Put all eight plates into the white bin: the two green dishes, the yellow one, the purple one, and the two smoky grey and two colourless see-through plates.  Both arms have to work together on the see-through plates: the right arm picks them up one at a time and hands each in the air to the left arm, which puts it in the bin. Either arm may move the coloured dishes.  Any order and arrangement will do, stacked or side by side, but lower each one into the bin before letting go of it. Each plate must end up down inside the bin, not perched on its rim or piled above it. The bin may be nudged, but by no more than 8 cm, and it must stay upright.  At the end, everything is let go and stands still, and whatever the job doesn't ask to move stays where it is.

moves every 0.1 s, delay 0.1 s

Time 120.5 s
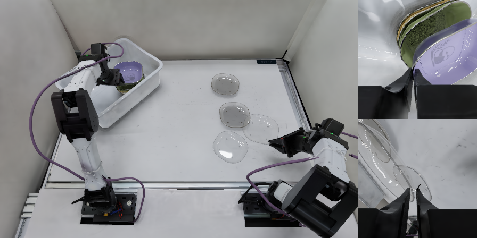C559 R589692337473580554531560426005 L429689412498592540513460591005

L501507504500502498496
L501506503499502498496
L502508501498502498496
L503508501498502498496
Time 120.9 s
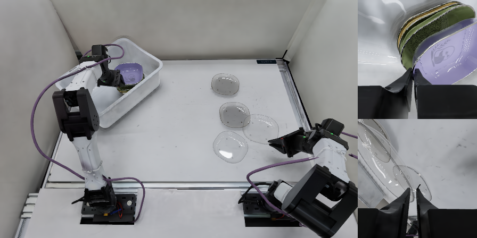C559 R589692337473580554531560426005 L429692412498592539514461591005

L503506501499501497496
L503504501499501497496
L503502502500501497496
L503502501
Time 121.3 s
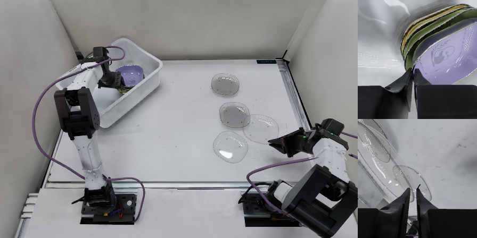C559 R589692337473580554531560426005 L429695412498593537514463592005

L503501501
L503499501
L503499501
L503499500
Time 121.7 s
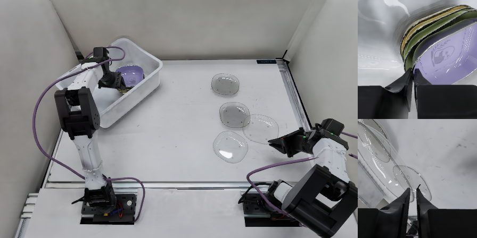C559 R589692337473580554531560426005 L429696412498593537514463592005

L503499500
L503499500
L502500500
hold
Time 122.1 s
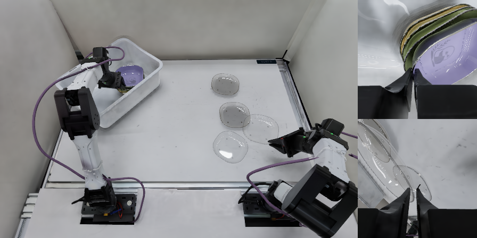C559 R589692337473580554531560426005 L429696412500593537514463592005

hold
hold
hold
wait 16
R495499503499499500496 L500499500499500500519
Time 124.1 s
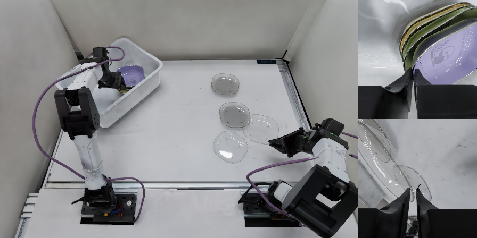C559 R589692337473580554531560426005 L429696413501593537514463592005

R491497506499497501496 L500499500499500500519
R480493513499494501496 L500495500500500500517
R473489519499493501496 L501495498
R469485526499493501496 L501486494
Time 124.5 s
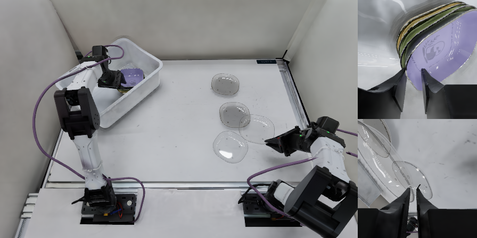C559 R584692337468580551536560429005 L429694413500592538514462591023

R471481532500494500496 L501476491
R473480535501496499496 L504467486500504499500
R473481536501496499496 L507458482502508498500
R473482535501497499496 L514452476504514497500
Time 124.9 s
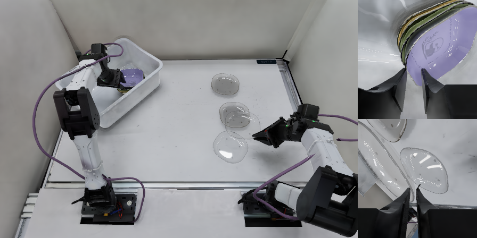C559 R572688343460580545545560433005 L430691412501593536515464592023

R474482535501497499496 L521445472507519495500
R482485530 L520451476507517496500
R481485530502499499496 L525458472507519495500
R479485531503499499496 L529469468504521494500
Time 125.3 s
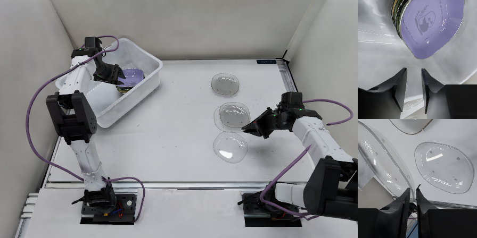C559 R562685349456580540550559437005 L433677408509590542526457586023

R481486529503499499496 L527481469502519495500
R477485531503498499496 L530479468503520494500
R474484532503497499496 L534476466504522494500
R468482536503495499496 L540473462505525493500
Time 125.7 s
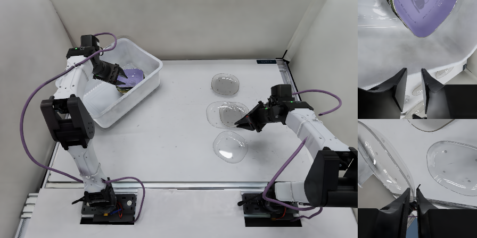C559 R555682354453580537554559440005 L438671402520588543537452580023

R464482535503494500496 L544471461506526493500
R464482534502495500496 L546472459506527492500
R464483533502496500496 L545475458506527492500
R463483532502495500496 L545477457506527492500
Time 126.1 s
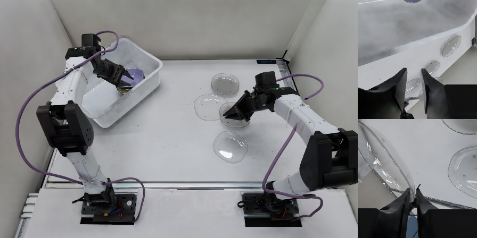C559 R543678362449579532560560448005 L448663394534584543551445567023

R463485531501495499496 L544478456506527492500
R463485530501495499496 L541479458506525492500
R463486529501495499496 L539479460505524492500
R462486528501495500496 L528486469503517493500
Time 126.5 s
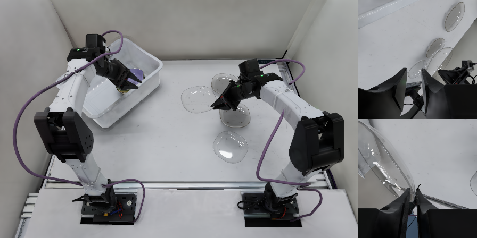C559 R530674370445578528565562455005 L459657385547579539561439550023

R462487527500495500496 L519491477501511495500
R461487527500495500496 L512496483500507496500
R461487525500494500496 L509498486499505497500
R462488522500494500496 L508498486499504497500
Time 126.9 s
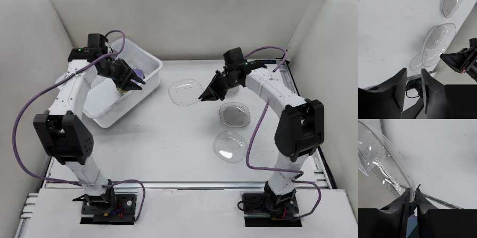C559 R518671378442578524568562461005 L462655382553576537563435543023

R466489519500495501496 L508498486499504497500
R472491514500496501496 L507498488499503498500
R477493511500496501496 L506496492
R480493509500497501496 L503497497
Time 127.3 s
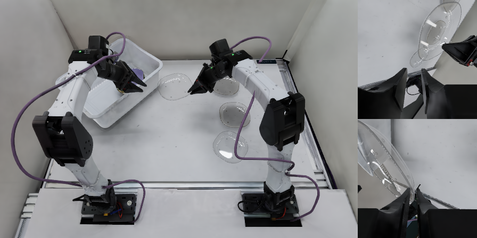C559 R508668384441578522570563466005 L464655379555576534563435542023

R482493508501497501496
R484494506501497501496 L499503501
R486494505501497501496 L499503501
R487495506501497501496 L499503501
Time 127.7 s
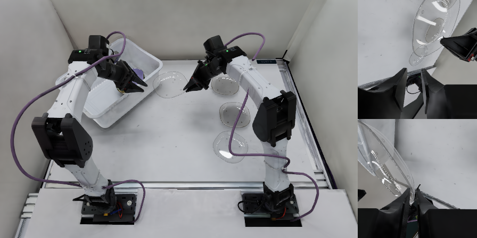C559 R504667386440577520571563468005 L465654378556575534563434540023

R489496505 L499502501
R490496505 L499502501
R489496504501498501496 L499501501
R489495505502498502496 L499501501
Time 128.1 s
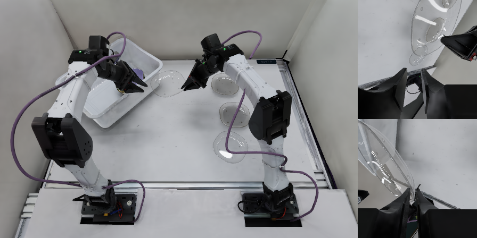C559 R502667387440577519571563469005 L465654378556575534563434541023

R491496504502498502496 L499501502
R493497502
R494497503
R494497503
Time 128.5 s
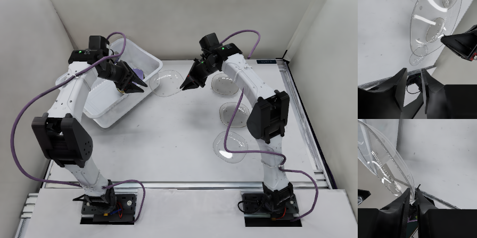C559 R500666387439577518571563470005 L465654378556575534563434541023

R494497503
R495497503
R496497502
R498498502
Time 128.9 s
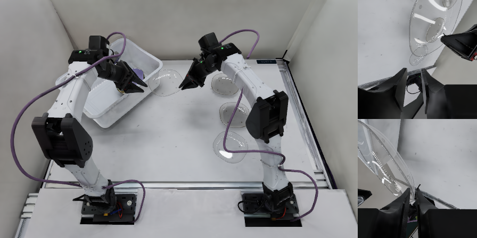C559 R499666388438577519571564471005 L465654378556575534563434541023

hold
hold
hold
L504508504499499499521
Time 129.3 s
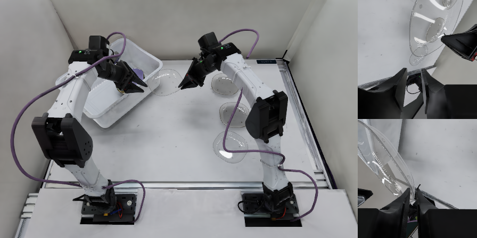C559 R499666388438576519571565471005 L465654378556575534563434541023

L509515507499499498521
L513522510499499498515
L517525511
L517523512
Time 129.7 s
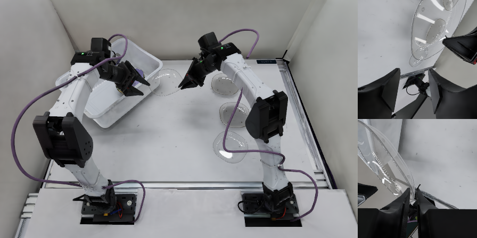C559 R499665388438576519571565471005 L466657379557575533563434541044

L515519512500499498500
L510515511
L508513509
L507513507
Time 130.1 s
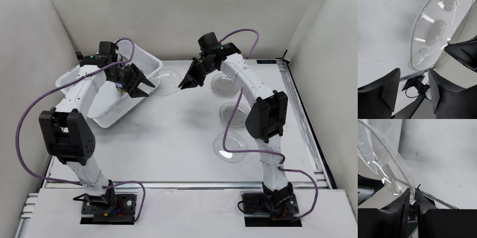C559 R499666388438576519571565471005 L470662381558575533562433542044

L507514505
L507515505
L507515505
L506514505
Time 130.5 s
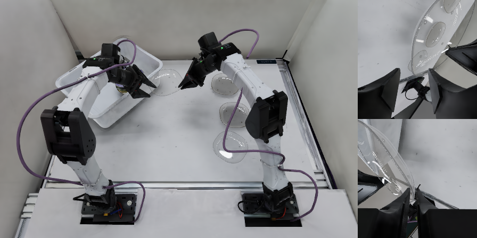C559 R499666388438576519571565471005 L471665382558574533561433542044

L505511504
L504508503
L503507502
L503507502
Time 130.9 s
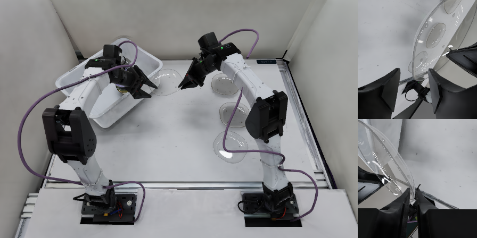C559 R499666388438576519571565471005 L471666383558574534561433541044

L502506501
L501504501
L500502501
hold
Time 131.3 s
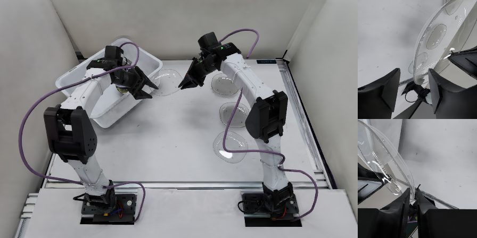C559 R499666388438576519571565471005 L472668383558574534561433542044

hold
hold
hold
L500500499500500500460
L500500499500500500460
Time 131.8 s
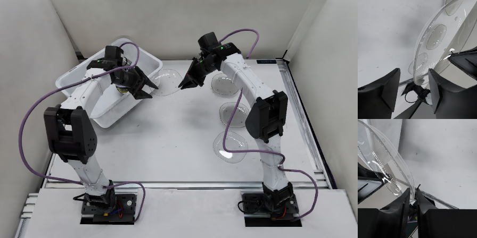C559 R499666388438576519571565471005 L472668383558574534561433542037

L500500499500500500470
hold
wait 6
R500500500500500500534
R501500500500500500534
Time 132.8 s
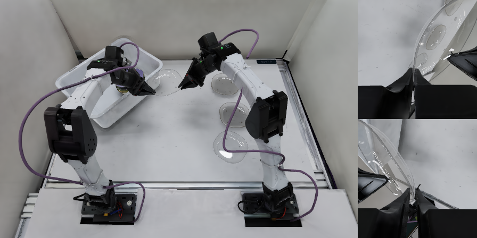C559 R499666388438576519571565471007 L472668383558574534561433543004

R500500500500500500529
L501497500
R501501498 L501496500
R501501498 L501496500
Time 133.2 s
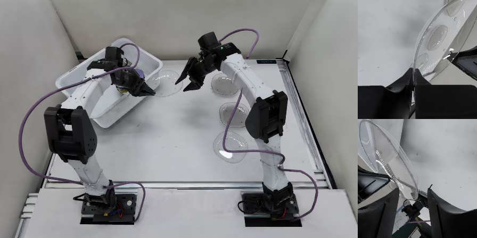C559 R499665388438576519570565472038 L472669383557575534561434543004

R501501498 L501496500
R505496497 L501496500
R510491495 L501496500
R522484494499501499500 L498496502501499499497
R531477492 L495496504501498499497
R543480498499502499500 L484495511502493499497
R550482502501503499500 L474493518504488499497
